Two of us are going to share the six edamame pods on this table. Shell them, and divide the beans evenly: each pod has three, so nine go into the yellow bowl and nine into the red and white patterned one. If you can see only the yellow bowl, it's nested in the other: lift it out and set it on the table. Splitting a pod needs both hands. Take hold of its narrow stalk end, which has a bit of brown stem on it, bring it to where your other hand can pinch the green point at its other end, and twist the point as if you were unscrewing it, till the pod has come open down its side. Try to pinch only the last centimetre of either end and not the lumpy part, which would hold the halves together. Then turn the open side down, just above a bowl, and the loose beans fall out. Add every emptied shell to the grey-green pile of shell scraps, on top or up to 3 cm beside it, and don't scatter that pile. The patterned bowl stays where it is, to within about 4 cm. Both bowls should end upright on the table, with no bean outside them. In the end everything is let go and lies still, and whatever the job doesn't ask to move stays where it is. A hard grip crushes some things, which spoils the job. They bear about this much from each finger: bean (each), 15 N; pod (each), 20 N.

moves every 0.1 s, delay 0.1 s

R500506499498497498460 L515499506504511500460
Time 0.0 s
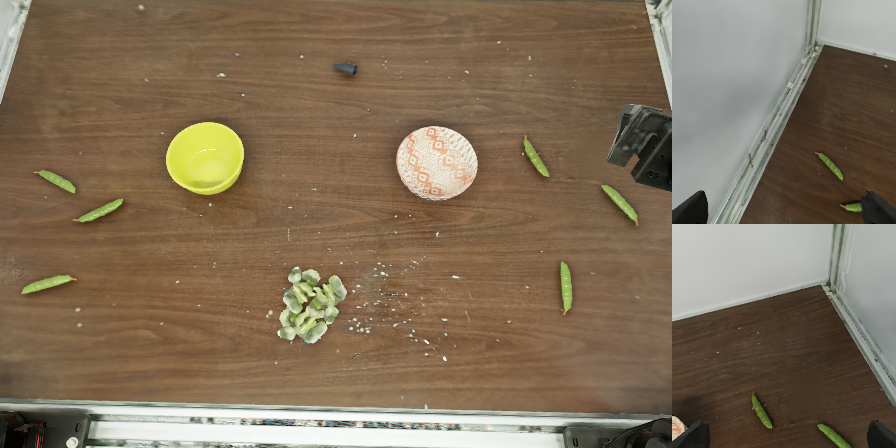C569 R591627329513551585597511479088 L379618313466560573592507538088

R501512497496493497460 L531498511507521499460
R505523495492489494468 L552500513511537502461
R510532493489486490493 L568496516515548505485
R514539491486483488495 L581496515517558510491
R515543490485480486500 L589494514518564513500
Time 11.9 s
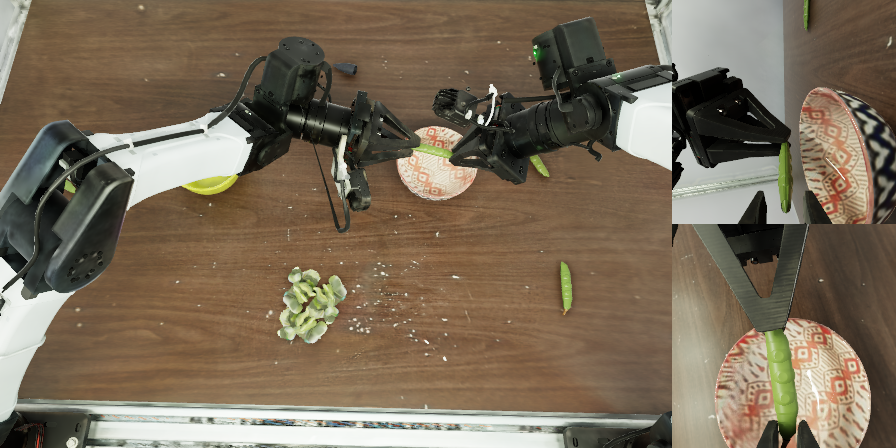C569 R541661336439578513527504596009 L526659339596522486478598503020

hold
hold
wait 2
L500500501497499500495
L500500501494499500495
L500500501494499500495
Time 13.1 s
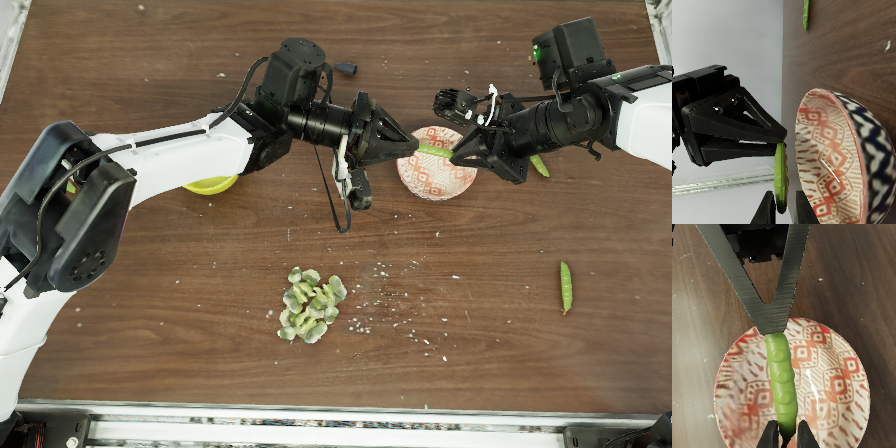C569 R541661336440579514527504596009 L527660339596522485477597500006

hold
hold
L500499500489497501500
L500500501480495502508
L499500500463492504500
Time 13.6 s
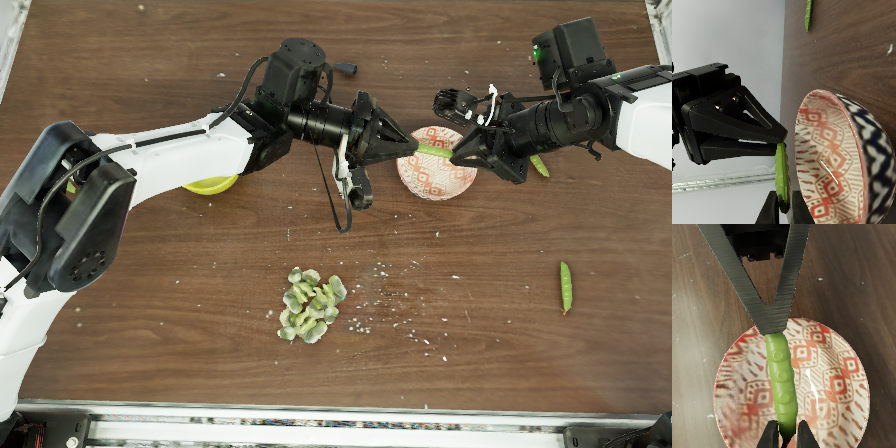C569 R541661336440579514527504596009 L527660339596523485476597492006

L499501500451489506500
L499501499440487508500
L499502499434485509500
L499502498430484509500
L499502497428484510500
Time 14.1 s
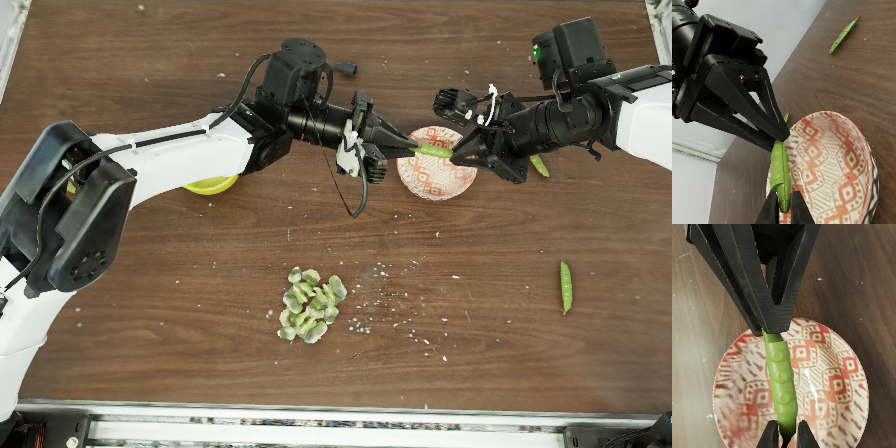C569 R541661336440579514527504596009 L526660339596524485473568432006

L499502497427483510500
L498502496427483510500
L499502496428483510500
L498501496430484510500
L499501496441486509500
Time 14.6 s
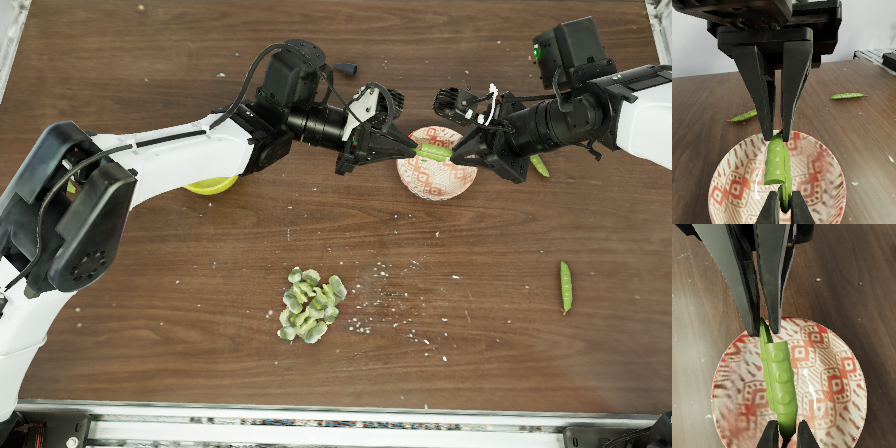C569 R541661337440579514527503596009 L526660337596524483485489402006

L499501497452488508500
L499501497470492505500
L499501498483494503500
L499501498492496502500
L499500498497497501500
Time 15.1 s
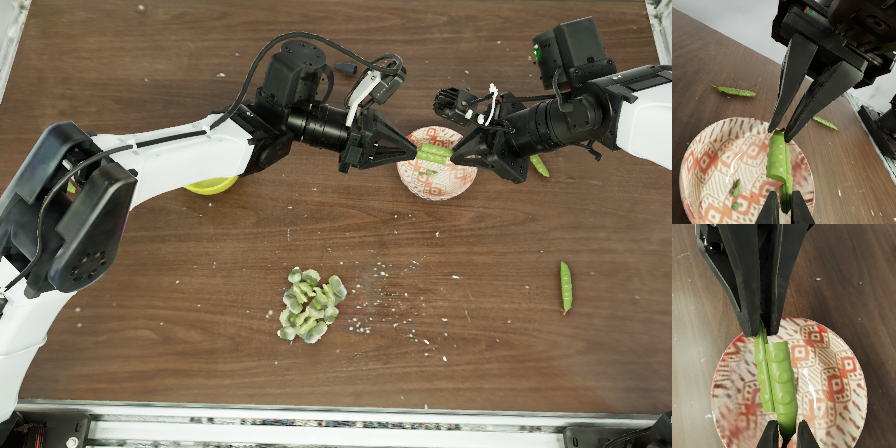C569 R541661336440579514527504596009 L526660336595523482496450414006

L498500499
hold
hold
R499498501 L498498501
R499498502 L498496502
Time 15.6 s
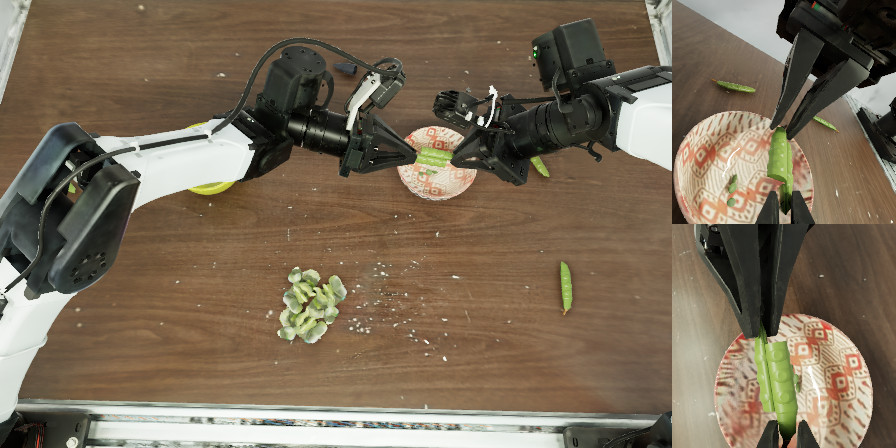C569 R541662336440579513527504596009 L526662336596524483497448414006

R499498502 L499495502
R499498502 L499495502
R499498502 L499495501
R499498502 L499495501
R499498502 L499495501
R500499502 L500496501
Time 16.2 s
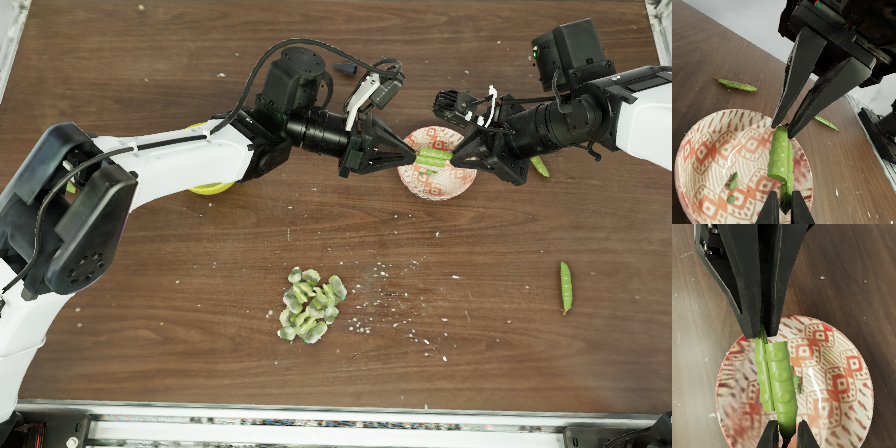C569 R541662336440579513527504596009 L526662336595525483498448415006

L500496501
L501496501
R500499501501500500532 L501496501
R500499501501500500532 L501497501
R501499501501500500521 L501496500
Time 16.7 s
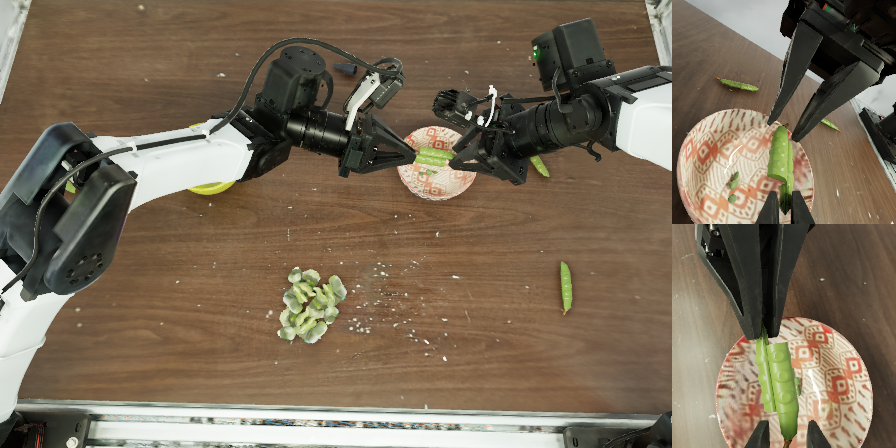C569 R541661336439578513526504596040 L526662336595525484499448414006

R503499500 L501496500
R510492500502503500500 L501496499
R517485499503504500500 L501496500
R528485498501510497500 L496484500507500497500
R538489498497515493500 L491471501513498494500
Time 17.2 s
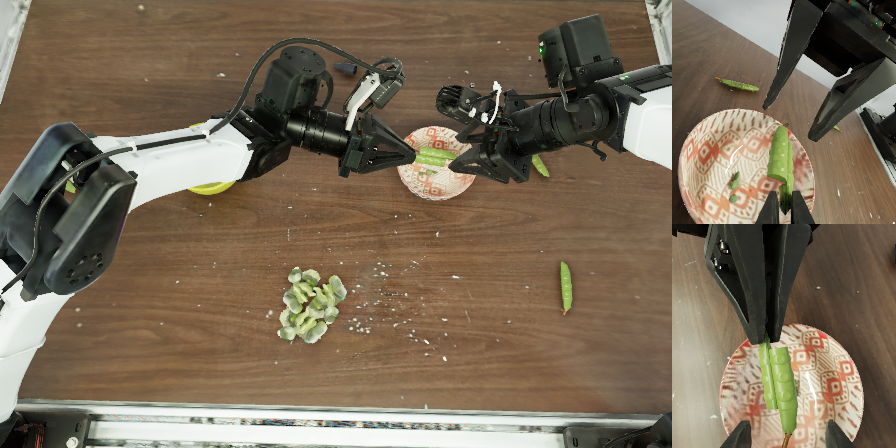C569 R542656336438576518528500596040 L526661336595525484499449414006

R547500500490522489500 L477461488518497493500
R553510501484528485500 L466455479523496492500
R556520504478533482500 L453464464526495493500
R556521509477536481500 L448473456528495494500
R554522514477537480500 L445490448527495496500
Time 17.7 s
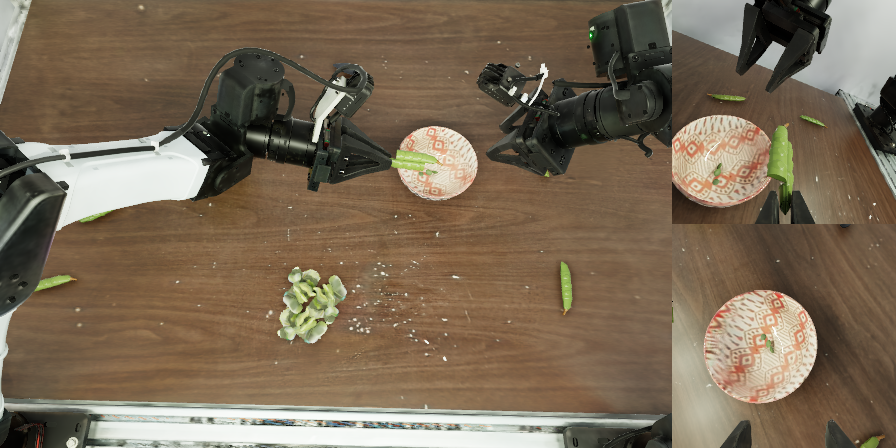C569 R556652339451584525552505585040 L511648324597523491499467405006

R553533513474537479500 L447502446527496497500
R552543510472537478500 L449513446526496499500
R552546507471537477500 L450520446525496500500
R547546504473535477500 L456530452523497502500
R543544502475533476500 L462538458521498503500
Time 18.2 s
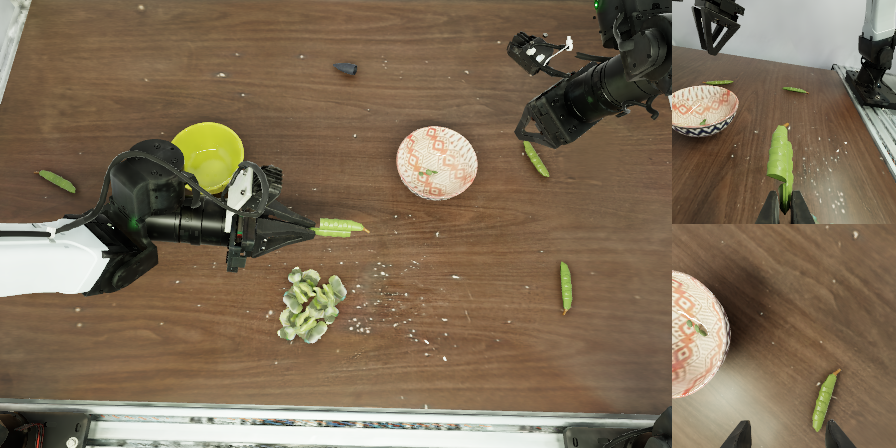C569 R568659347475595518581510558040 L488653300597525501503492400006

R534541498478529478500 L476543472517500505500
R528538495481525479500 L485547480514501506500
R520531493485519483500 L494540490510501506500
R515526493488514486500 L496540492505501506500
R510520492491509489500 L497528494502501505500
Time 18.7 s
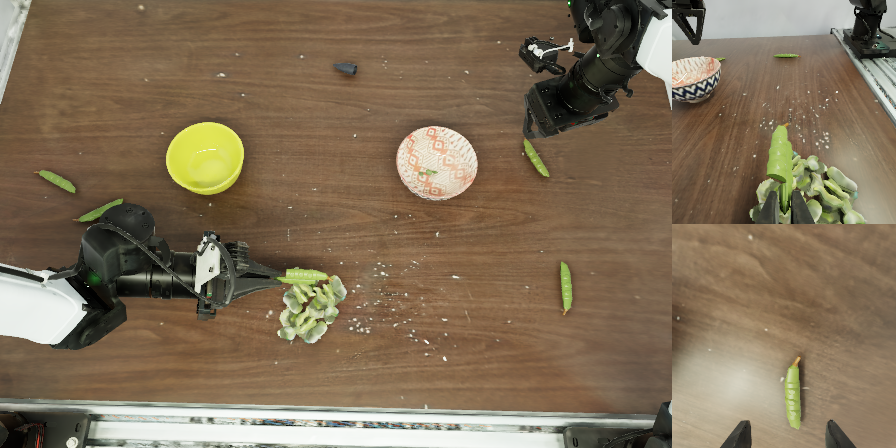C569 R574667351491599507594506533040 L481667293595531504502507400006

R509516491493506491500 L499518495501501503500
R510515490493504492500 L499514495
R511515490493503492500 L499514495
R511515490493503492500 L499514495
R511514491494503492500 L499514495
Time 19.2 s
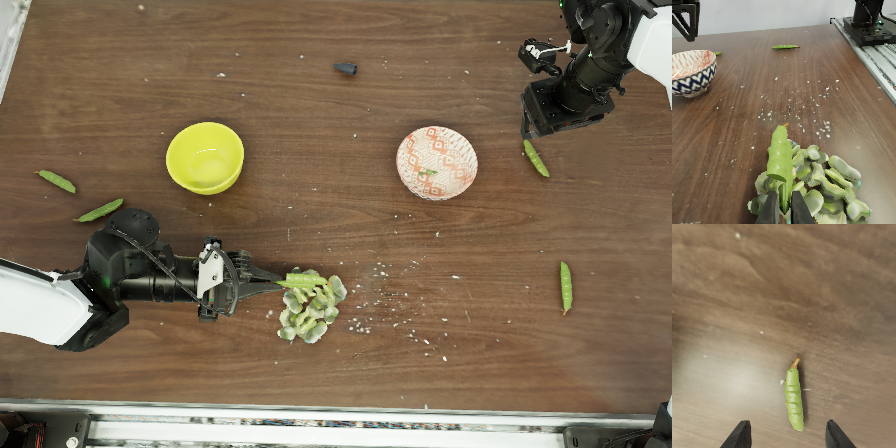C569 R574668350493600505595505530040 L481668293595531504501510401006

R510513492494502493500 L498513495
R507509494496501495500 L498509496
R504504497498500497500 L499504498
hold
hold
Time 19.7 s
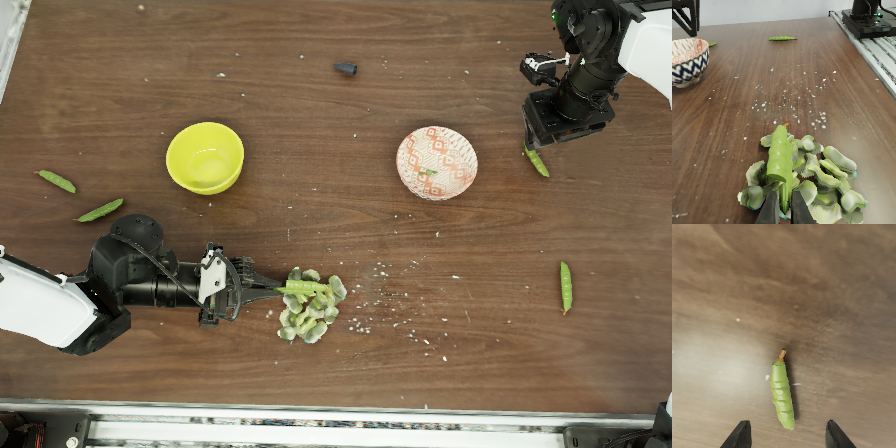C569 R577672348500600499596500528040 L480671291594533503500509400006

R499498501
R499499501
R499499501
R499499501
R499499501
R499499501
R499499501
R499499501
R494502508501499501495 L499500500500500500530
R490505514502499501495 L499500500500500500530
R488514518501499500495 L499500500500499500521
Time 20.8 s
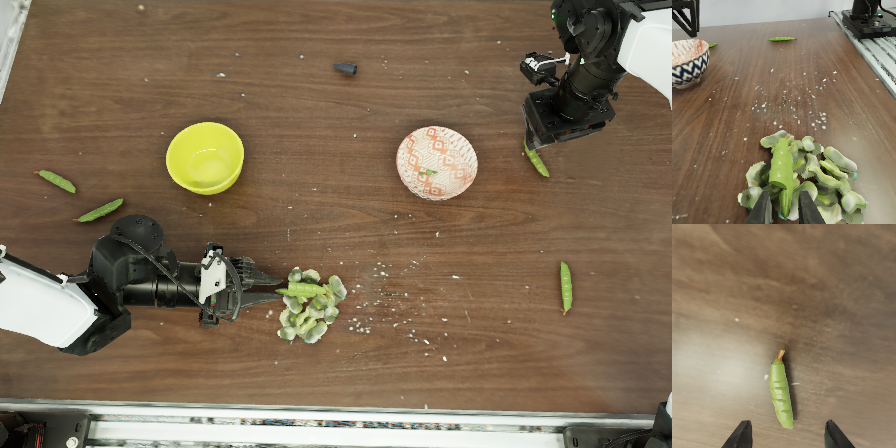C569 R576671350500600502596500529036 L480671291594533503500509400034

R488526514498500499495 L498500500
R493531507496501499495 L492494500501498499500
R497528502495502499495 L487487500501497498500
R500518500497502499495 L485478501502496496500
R501510502499502500495 L487468504504495494500
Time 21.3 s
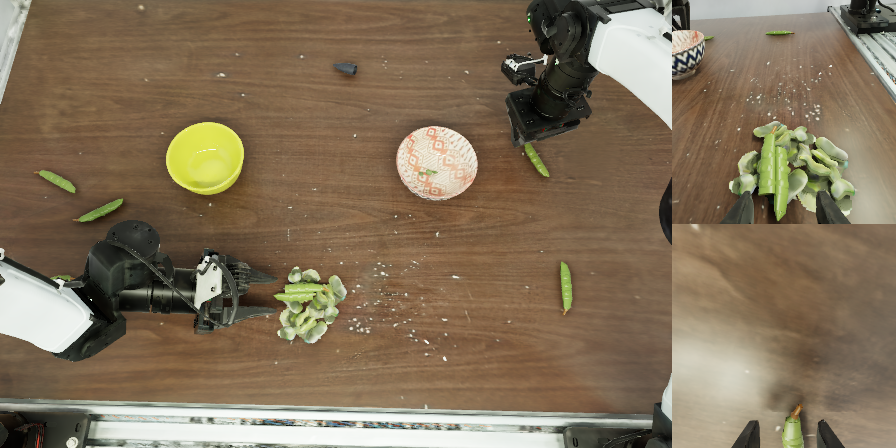C569 R573679353500600498596500530028 L477672290594534504502508400035

R501506502499501500495 L493472506504496494500
R501505502 L496482504502497496500
R501505502 L498492504
R501506500 L498494503
R501506498 L499493504
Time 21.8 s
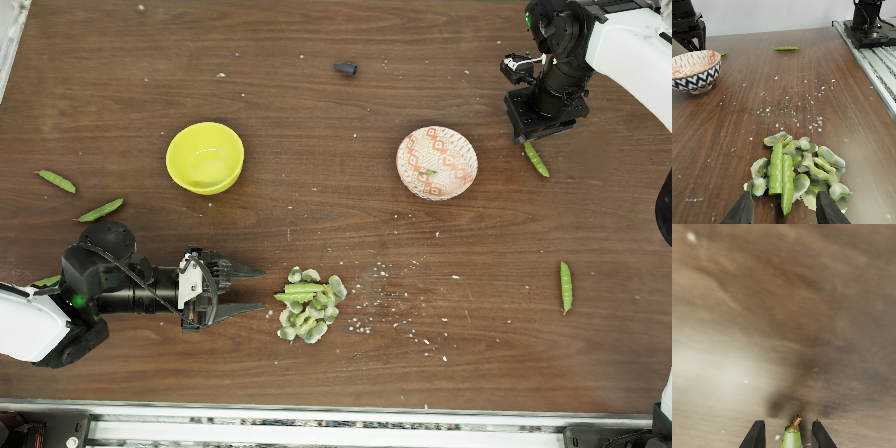C569 R572679354500600499596500529024 L476666290595530507504510401035

R501506498 L499493504
R501504498 L499493504
R501501499 L499494503
L500495502
L500498501
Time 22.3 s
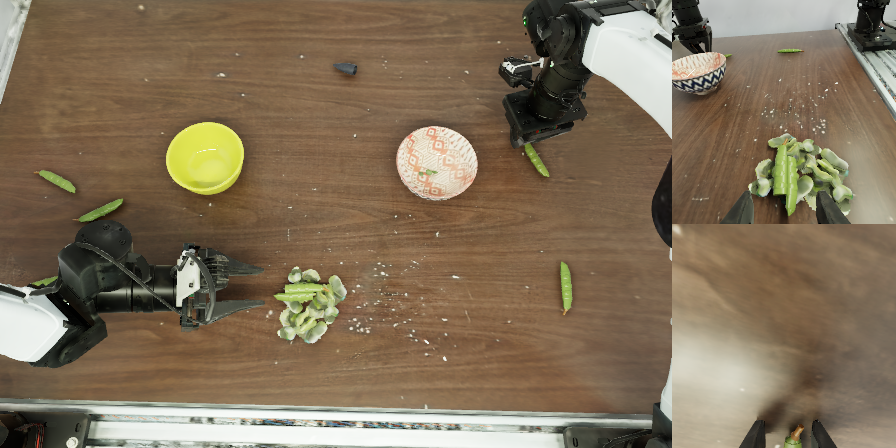C569 R573681354500600498596500529024 L475665291595529509506510401035

hold
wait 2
R501500500500500500495
R500500500500500500495
R500500500500500500495
R500500500500500500495
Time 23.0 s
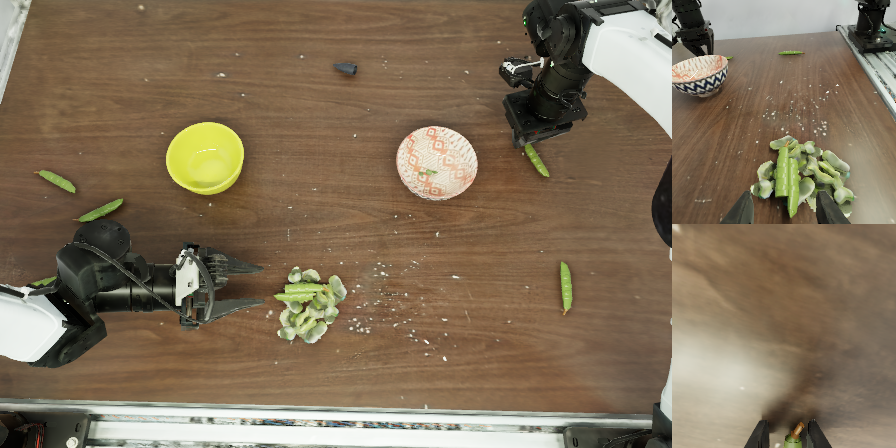C569 R573681354500600497596500529019 L475664291595529509506511401035

R500500500500500500495
R500500500500500500495
R500500500500500500495
R500500500500500500495
hold
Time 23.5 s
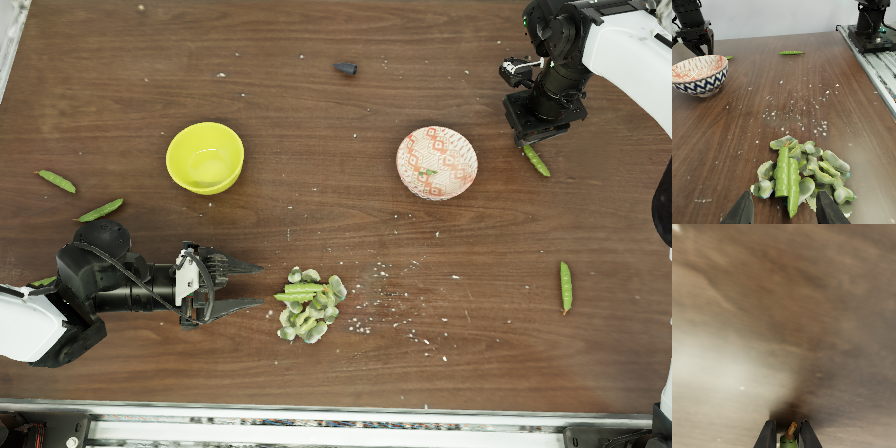C569 R573681354500600497596500529009 L475664291595529509506511401035

hold
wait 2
R500488500503500501500 L503495509504494502500
R499477500505500501500 L506490517509488504500
R493457496507506504500 L521484529515482507500
R487436492508512508500 L536480538519480509500
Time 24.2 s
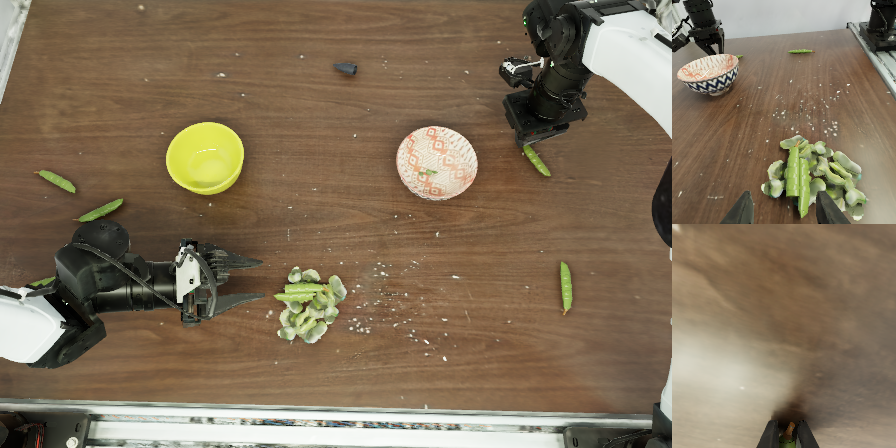C569 R573680353500600498596500528009 L476662294594529518514516402035

R472419487509521513500 L553483547521477512500
R457412482508527517500 L559489553522473515500
R437428474501532519500 L560501554520470518500
R423445469494535520500 L558511553519467521500
R422473470485539517500 L552514551518465522500
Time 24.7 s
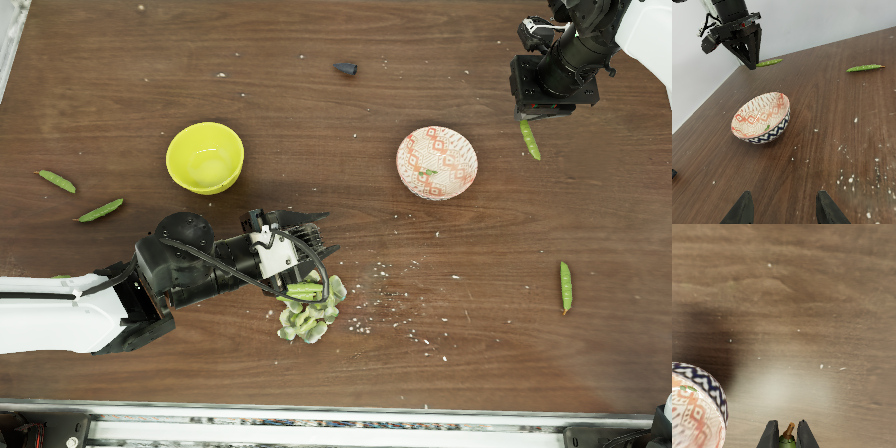C569 R558654349487599508599513500009 L504653309584527547534543416035

R427494470479543515500 L548512549519464521500
R450517479475544510500 L538513541516468519500
R470537485471544505500 L530515534514472518500
R487536492476537502500 L519516522510480515500
R494526497483530500500 L515514514507486512500
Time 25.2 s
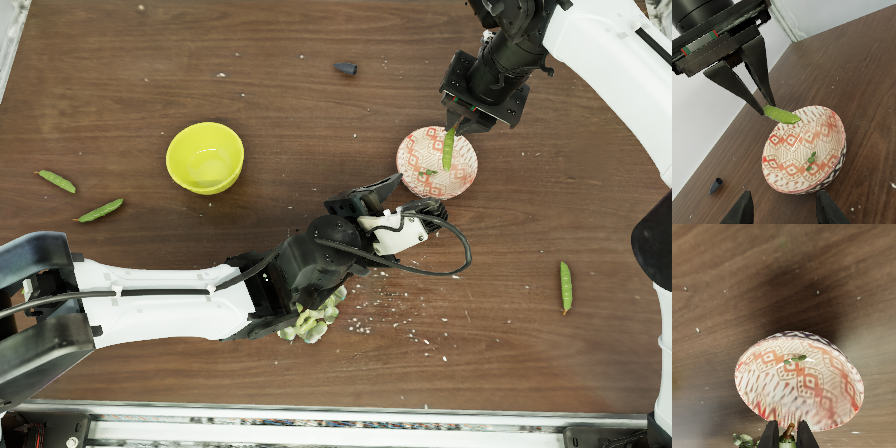C569 R538659344477597493586517452009 L524655323559525576550563441035

R497509498490520501500 L507511505504492509500
R498498500496512502500 L504507501503495507500
R498496500498506502500 L501505499502497505500
R500498499498503502500 L502505498501498504500
R500498499 L503505497501499504500
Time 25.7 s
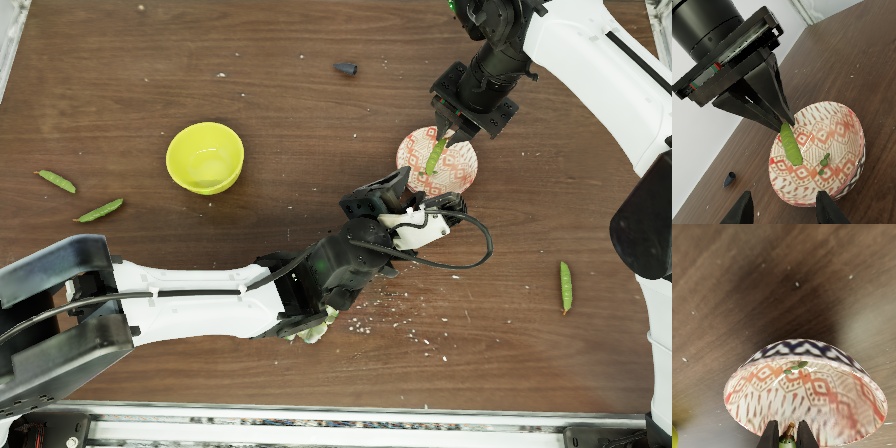C569 R537662343476597490577513438009 L524657325553525581550568446035

R500498499 L504505497501499504500
L504504497501500503500
L503504498
L500503499
hold
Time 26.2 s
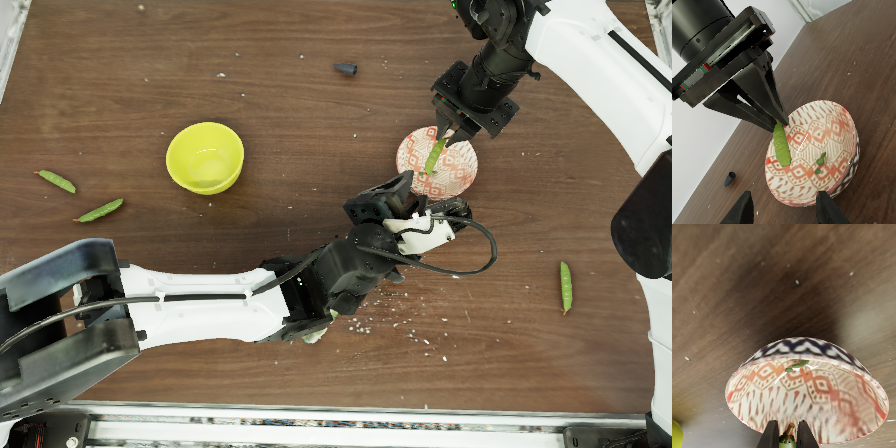C569 R537661343474596490576514436009 L525658324552526581548570447035

hold
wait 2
L502500503503501506495
L505501506507503511495
L508503511514505522495
L509506515520507530495
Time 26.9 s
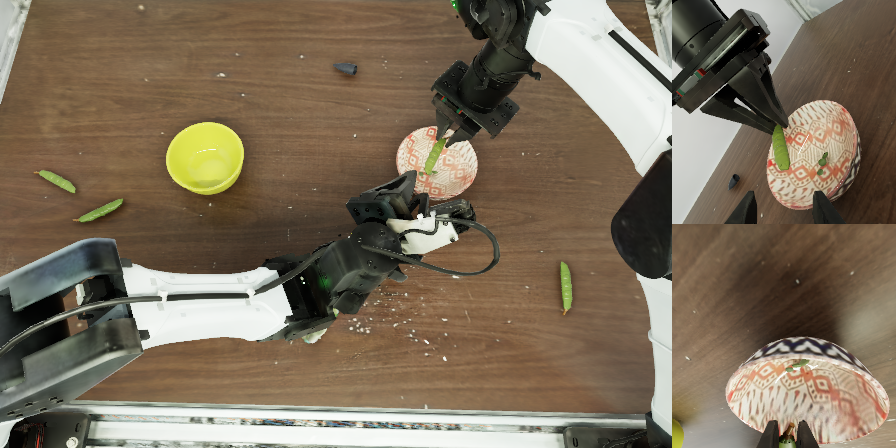C569 R537661343474596490576514436009 L527657325552525582542576450030

L508507516525509540495
L506506516529510546495
L502502515528510545495
L500499514526509542495
L499499510521507533495
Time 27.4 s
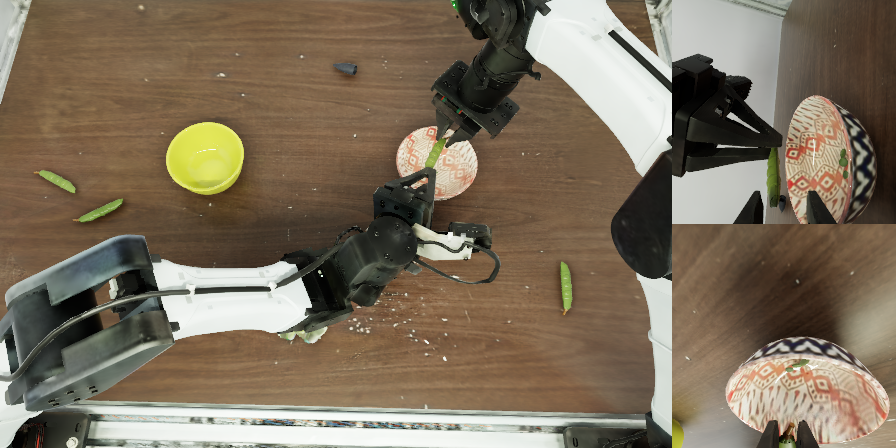C569 R537661343474596490576514436009 L531660328552523583496597476022

L499499508516506526500
L498501506510504517500
L498500505506502510500
L498499505503501505500
L498499505
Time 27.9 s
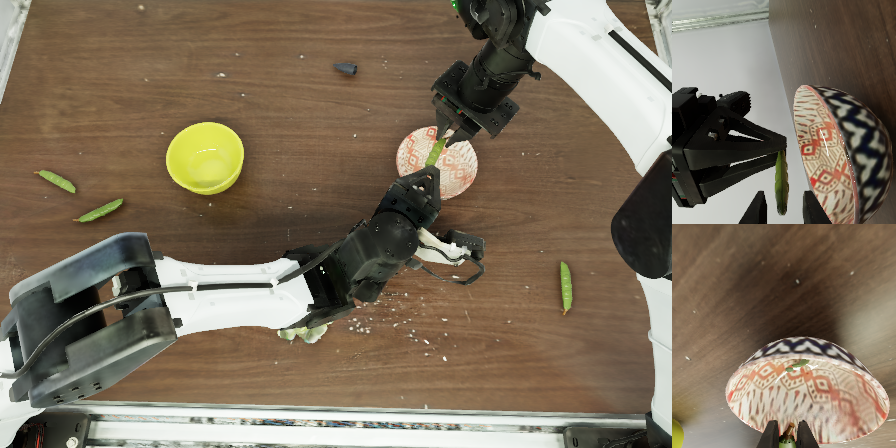C569 R537661343474596490576514436009 L531659329551522583474596490019

L498500505
L498499505
L498500505
L499500503
hold
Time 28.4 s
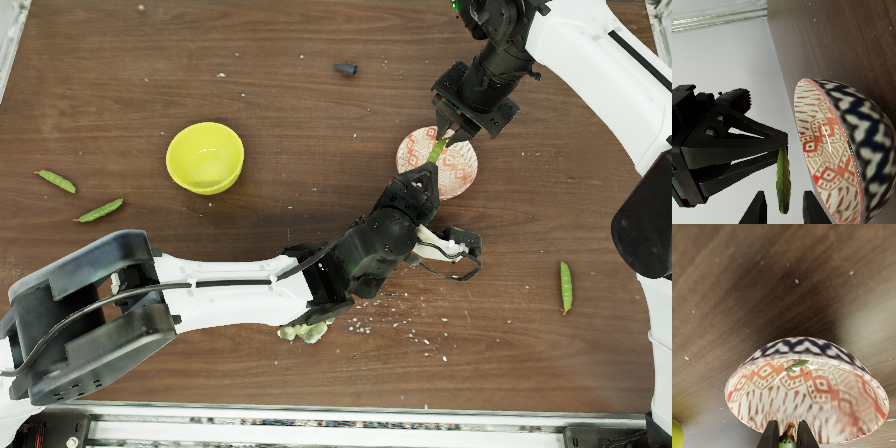C569 R537662343474596490576514436009 L530659331550522583473596491019

L502500499
L502501498
hold
L501501498
hold
L501501499500500499495
L500502499500500499495
L500502500500500499495
L500500500500500499495
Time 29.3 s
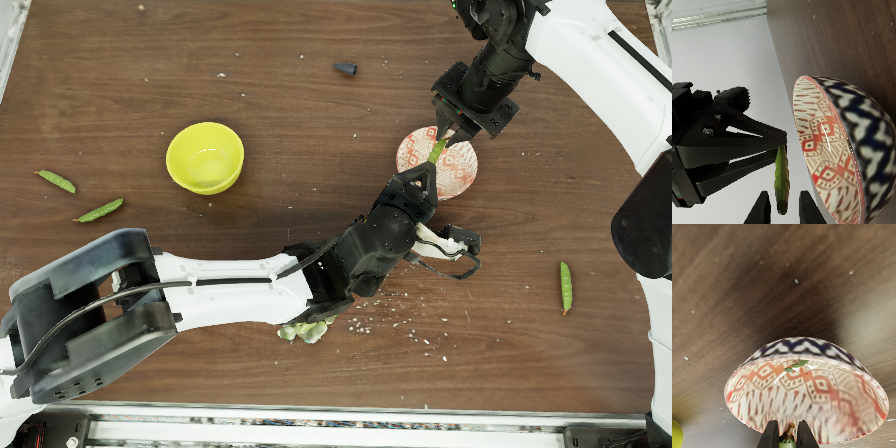C569 R537662343474596490576514436009 L530660331550523583472596491014

L500499500500500499495
L500498500500500499495
L500499500500499499495
hold
hold
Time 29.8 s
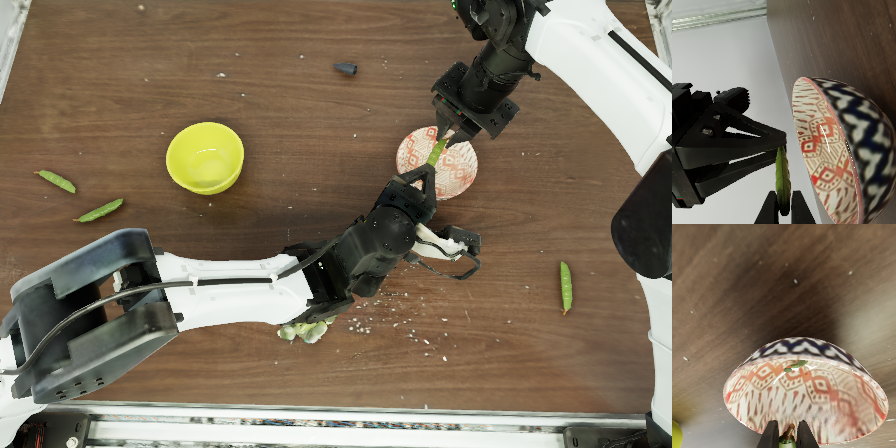C569 R537662343474596489576513436009 L530660331551522583473596491006

hold
L500500500494497490500
L500500500489495481500
L500501500479491465500
L500502500472488452500
L500502500466485442500
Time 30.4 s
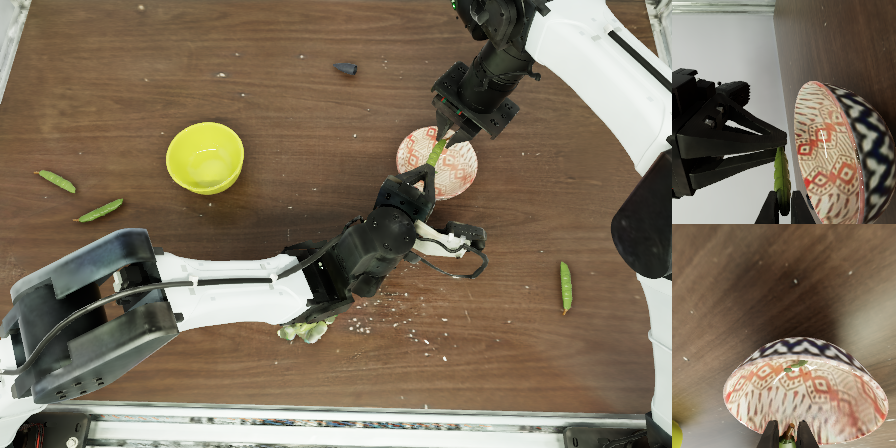C569 R537662343474596489576513436009 L530660331551523583496597476006

L500503499462483435500
L501504499460482432500
L501504499458482430500
L501504499458482429500
L501505498458482429500
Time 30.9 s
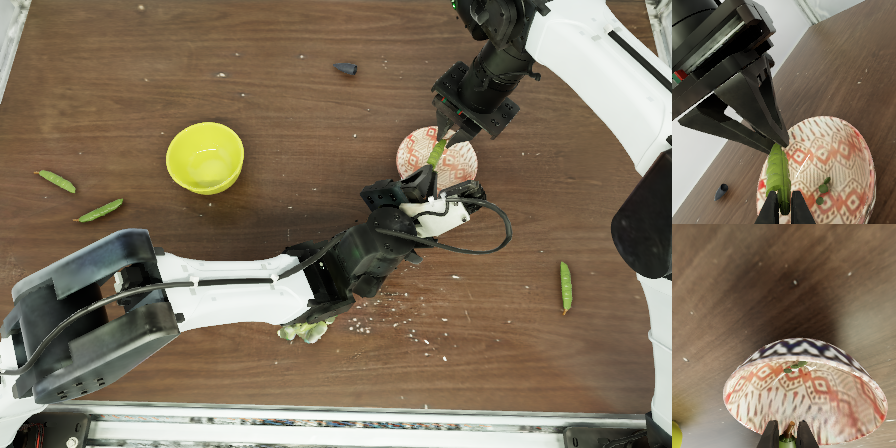C569 R537662343474596490576513436009 L531660330551523583564553445006

L501505498458482431500
L502505498459483432500
L502505498465486443500
L501505498471488454500
L501505498481492470500
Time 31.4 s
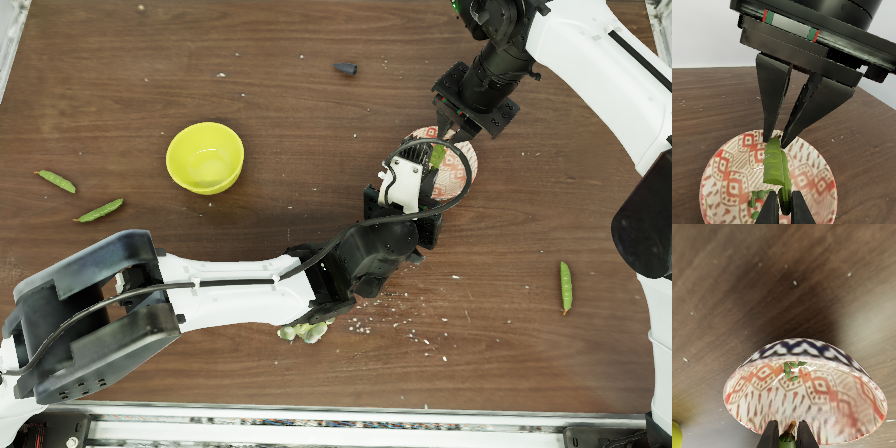C569 R537662343475596490576513436009 L532660330553523582584471454006

L500505498488495482500
L500506498494497492500
L500506499496498496500
L500506498
L500506499
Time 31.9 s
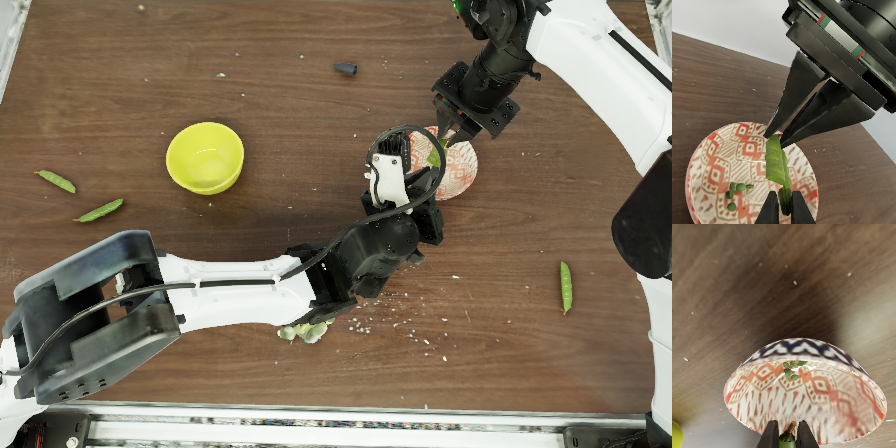C569 R537662343474596490576513436009 L533660330553523582580454461006

L499506499
L499506499
L499506498
L499505498
L499505499
L499505499
L499505499
R499499500500500500540 L499505499
